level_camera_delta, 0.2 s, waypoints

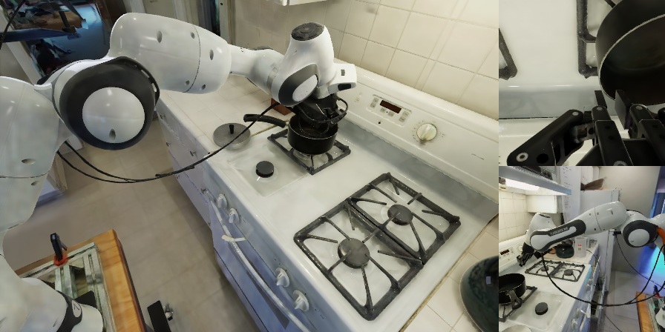R 262 457 677, 41 87 29, -57 0 82, 16. Camera 634, 0 70 72, 100 0 0

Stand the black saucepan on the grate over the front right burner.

R501507502500500500524
